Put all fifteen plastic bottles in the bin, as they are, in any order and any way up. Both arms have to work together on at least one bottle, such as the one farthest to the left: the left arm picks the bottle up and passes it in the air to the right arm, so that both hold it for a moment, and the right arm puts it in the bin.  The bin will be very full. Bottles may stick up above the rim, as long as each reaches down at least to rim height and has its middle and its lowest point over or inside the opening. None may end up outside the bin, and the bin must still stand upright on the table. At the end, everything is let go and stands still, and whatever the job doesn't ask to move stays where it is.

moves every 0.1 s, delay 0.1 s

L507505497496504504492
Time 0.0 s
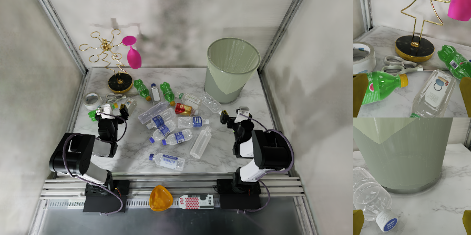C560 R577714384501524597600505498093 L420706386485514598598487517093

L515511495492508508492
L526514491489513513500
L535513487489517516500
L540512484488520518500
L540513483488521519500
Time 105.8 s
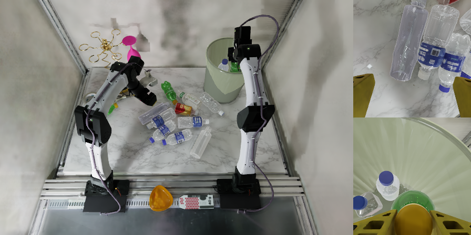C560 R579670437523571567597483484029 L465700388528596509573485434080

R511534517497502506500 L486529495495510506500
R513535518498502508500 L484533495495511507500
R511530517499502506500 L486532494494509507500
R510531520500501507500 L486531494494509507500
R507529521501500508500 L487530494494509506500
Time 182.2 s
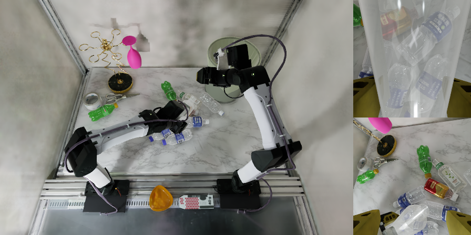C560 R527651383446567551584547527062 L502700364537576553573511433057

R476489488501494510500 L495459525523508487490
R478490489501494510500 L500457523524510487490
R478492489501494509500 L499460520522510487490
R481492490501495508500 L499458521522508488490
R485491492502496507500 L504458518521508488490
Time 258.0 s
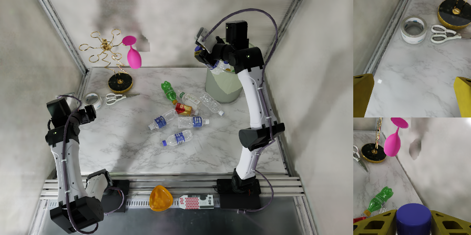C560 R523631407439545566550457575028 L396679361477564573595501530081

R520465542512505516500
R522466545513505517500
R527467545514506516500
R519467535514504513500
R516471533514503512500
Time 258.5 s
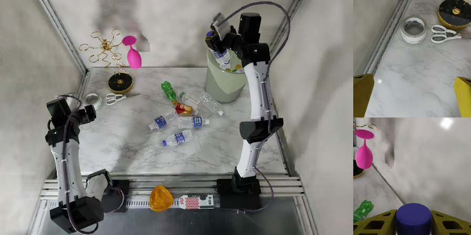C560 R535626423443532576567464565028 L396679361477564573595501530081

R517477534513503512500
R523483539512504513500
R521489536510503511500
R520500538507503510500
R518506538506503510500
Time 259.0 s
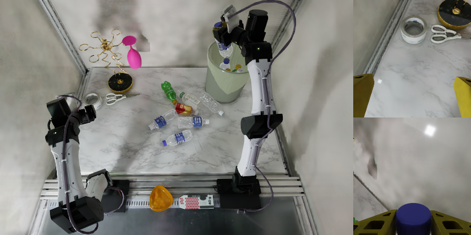C560 R542624433445522581574469559028 L396679361477564573595501530081

R520509539505503511500
R518506534506503509500
R518508533506503509500
R517511533506503509500
R519514536505503510500
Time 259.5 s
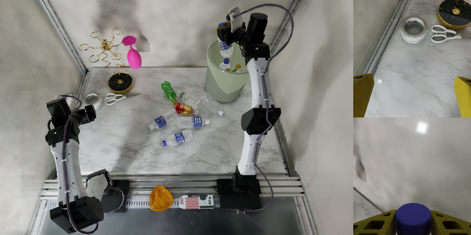C560 R549632443448519583581479555028 L396679361477564573595501530081

R517512532505503509500
R516517531503503508500
R514517529503503508500
R513520531503503508500
R513518528503503507500
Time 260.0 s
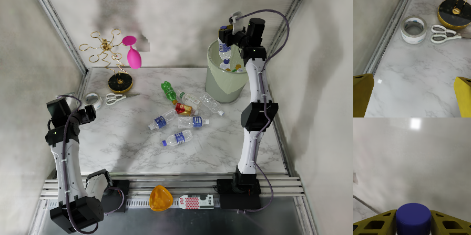C560 R554642453451519585585490551028 L396679361477564573595501530081

R510521522500502505500
R508517515499502503500
R506513510499501501500
R505513509499501501500
R505516509498501500500
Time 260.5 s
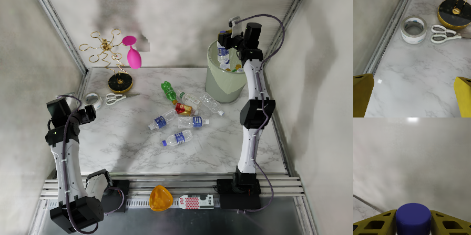C560 R556652457452523585587498550028 L396679361477564573595501530081

R505514509
R505514508499501500500
R505513508
R505513508
R505514508501501500500
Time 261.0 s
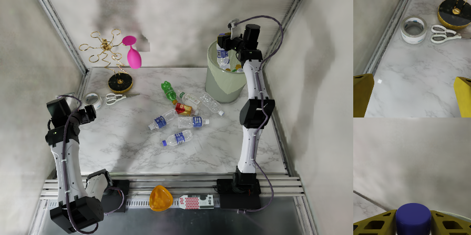C560 R556656458452527583587501550028 L396679361477564573595501530081

R505507507
R505500507505501500500
R505496507506501500500
R505487507508501500500
R505485507508501500500
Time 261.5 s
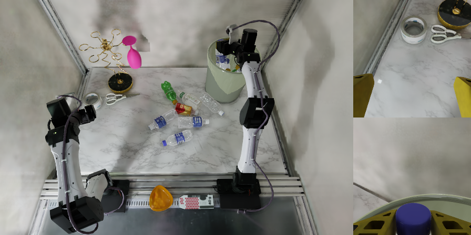C560 R556664458452532581587504550028 L396679361477564573595501530081

R505485507508501500500
R505484507509501499500
R505484507509501499500
R505485507508501499500
R505488506507500499500
R504491505505500499500
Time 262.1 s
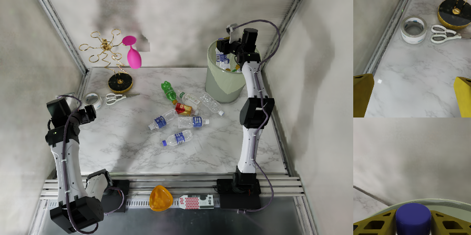C560 R556662458452529583587503550028 L396679361477564573595501530081

R502493503504500500500
R500496502
R498501501
R498504501
R499505500
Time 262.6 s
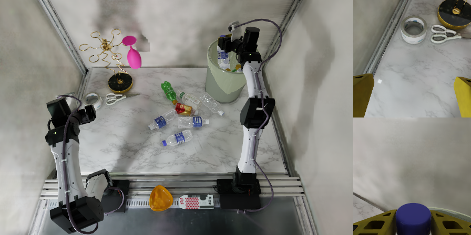C560 R558659459453525584587500549028 L396679361477564573595501530081

R498505500
R498504500
R498504500
R499503499
R499502499
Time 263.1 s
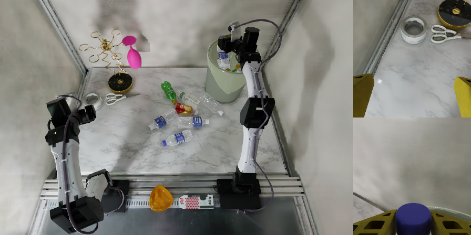C560 R558660460453525584587500549028 L396679361477564573595501530081

R499501499
R498501499
R499501499499500500514
R499501499499500500514
R500501499499500500510
hold
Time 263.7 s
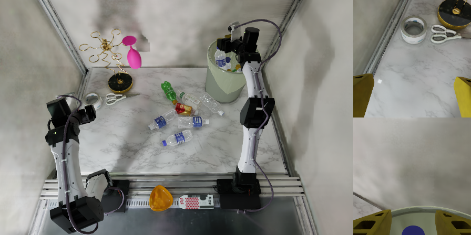C560 R558660460453525584587500549040 L396679361477564573595501530081

hold
hold
R505498490498500500500
R510494481496501499500
R515490468492504499500
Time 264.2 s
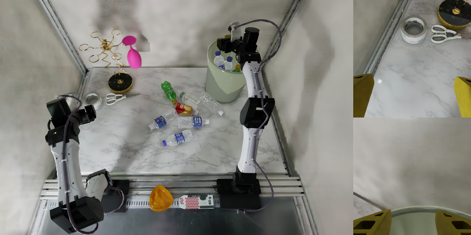C560 R558661460452527584587501549040 L396679361477564573595501530081

R520475456492508498500
R521459450494510497500
R519453448494513495500
R518461448491515495500
R516479454489515495500
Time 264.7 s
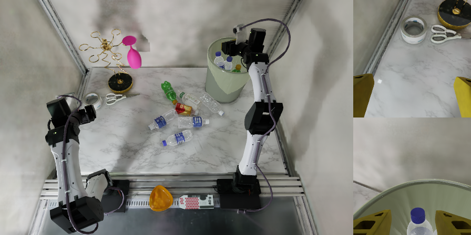C560 R563656447460537584591505542040 L396679361477564573595501530081

R515490453485516495500
R515494451483518496500
R510494457486515497500
R508486453487516496500
R508480452489517496500
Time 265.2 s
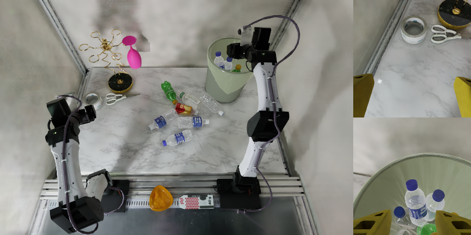C560 R567654432476554581597506525041 L396679361477564573595501530081

R509478454490516496500
R509476456492515496500
R510478459494514496500
R509481462494512497500
R507482465496511497500
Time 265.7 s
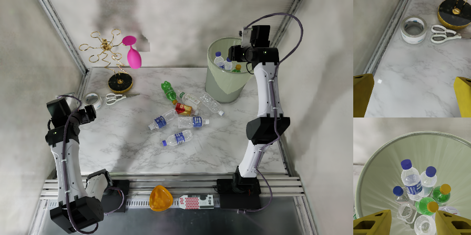C560 R569652423489564576599504511041 L396679361477564573595501530081

R506480470497509498500
R505482474499508498500
R504480476500507498500
R504483477500506498500
R503481477500506498500
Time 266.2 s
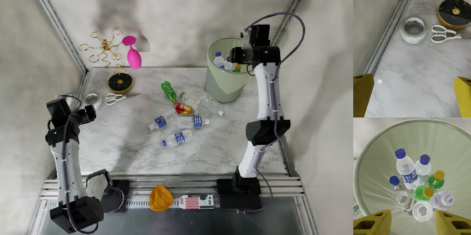C560 R570651417495569572600503504041 L396679361477564573595501530081

R503478477501506498500
R503478479502505498500
R503482482502504498500
R503484484502504498500
R502483485503503499500
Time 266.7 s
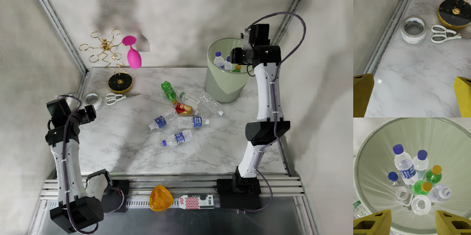C560 R570650415498571571600502501041 L396679361477564573595501530081

R502483486503503499500
R502482486503503499500
R502484488503502499500
R501489492
R501494497
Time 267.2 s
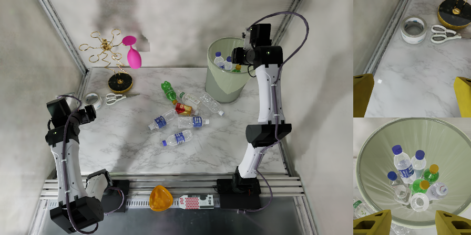C560 R571646411500569573600501499041 L396679361477564573595501530081

hold
R500503502
R500503502
R499503502
R499503502
R500503502
R500503502
R500503502
R500503502
R500502502
R493506498498495498513
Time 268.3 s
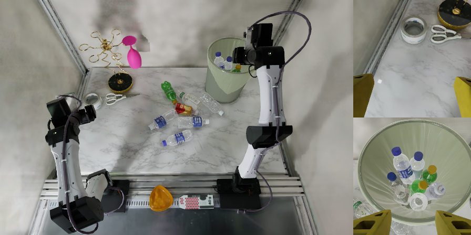C560 R571645411501568573600500498041 L396679361477564573595501530081

R486509495497489495513
R475517487495482493507
R468519480494477491500
R474507482498481493500
R472501482500480494500
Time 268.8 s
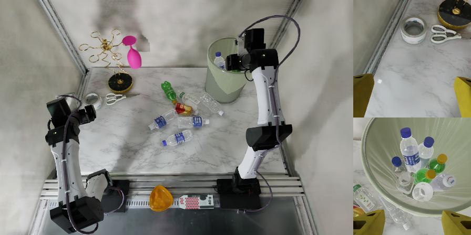C560 R565654407497575566599495511053 L396679361477564573595501530081

R471505480499478493500
R474507483499480494500
R471510482498479494500
R470513480498478494500
R473510482499480495500
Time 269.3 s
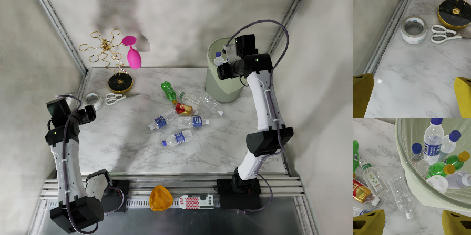C560 R555659400489580559594489532053 L396679361477564573595501530081

R471511481499479496500
R470511481499478495500
R473510482499481496500
R471513481498479496500
R471515479498478496500
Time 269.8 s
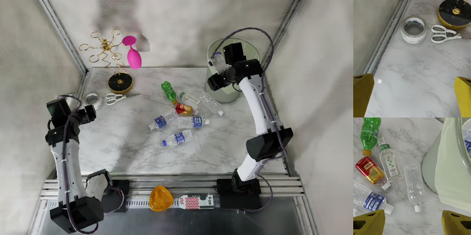C560 R545666393483585551583485553053 L396679361477564573595501530081

R474513481498480496500
R471514479498479496500
R470515478498478496500
R474515479498480497500
R473516478498480497500
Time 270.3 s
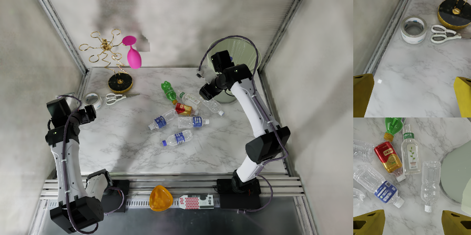C560 R535675385479589540568484572053 L396679361477564573595501530081

R472516478498479497500
R473514480498480497500
R472515478498479497500
R471519478497479497500
R474521479496481497500
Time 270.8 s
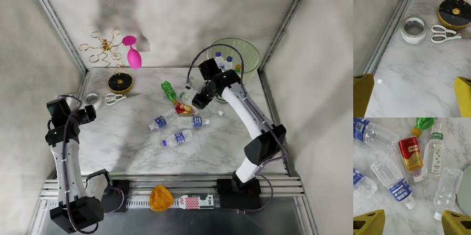C560 R524682377476592531547483587053 L396679361477564573595501530081

R473523478495480497500
R472526478495480496500
R474527479494481496500
R471532478493480495500
R471534477493479494500
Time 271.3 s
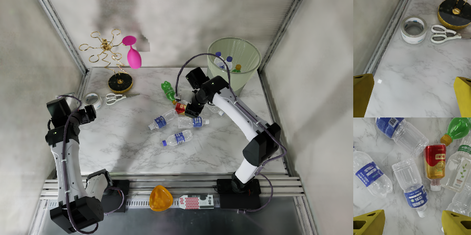C560 R515687369475594523528484595053 L396679361477564573595501530081

R474533478493481495500
R474534476492480494500
R474534476492480494500
R475533477492481495500
R474534475492480494500
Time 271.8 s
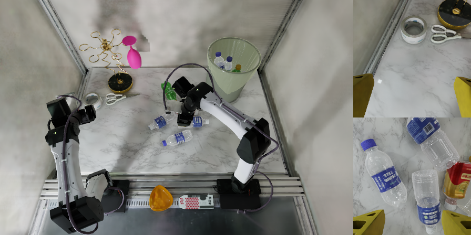C560 R505697361478597513505488599053 L396679361477564573595501530081

R474534474493480494500
R477532475493481494500
R479530477493482495500
R483526480493484496500
R485523483494486496500
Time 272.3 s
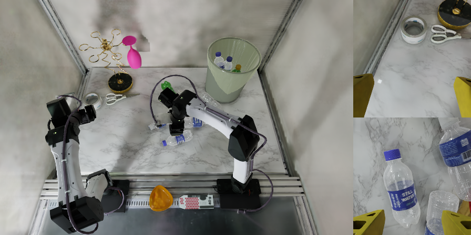C560 R496706353483599505484493598053 L396679361477564573595501530081

R486519484494487497500
R487515486495489498500
R491510490495492499500
R491508492496493500500
R491508492496494500500
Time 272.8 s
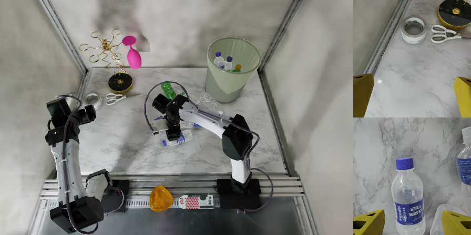C560 R492711349487599500473496596053 L396679361477564573595501530081

R490510490495493499500
R490511489495493499500
R491511490495493499500
R493509491495494499500
R494508492495495499500
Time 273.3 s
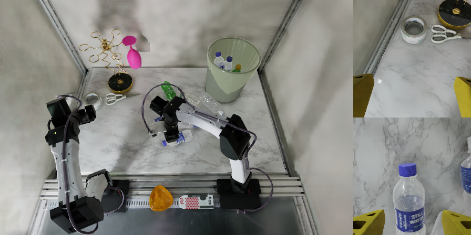C560 R490713348488599499469497595053 L396679361477564573595501530081

R495506493495496499500
R496506493495496499500
R497505494496496500500
R497505494496496500500
R498506493495497499500
